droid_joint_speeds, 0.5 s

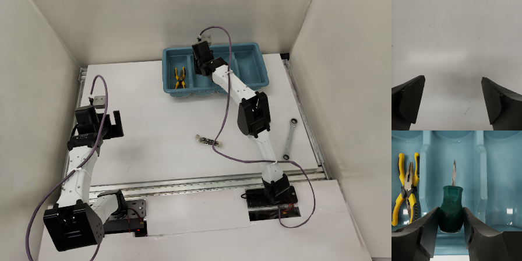R joints 25 139 131 -32 21 15, 593 -84 156, 81 -2 -59, -1 -100 1, 34. L joints 6 60 45 -28 3 2, 296 327 164, 73 2 -68, 2 -100 0, 84. Camera -179 10 979, 47 -3 -88, -9 -100 -1

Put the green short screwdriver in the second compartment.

[-0.02, 0.28, -0.03, 0.31, -0.02, -0.02, 1.00, 0.00, 0.00, 0.00, 0.00, 0.00, 0.00, 0.00]
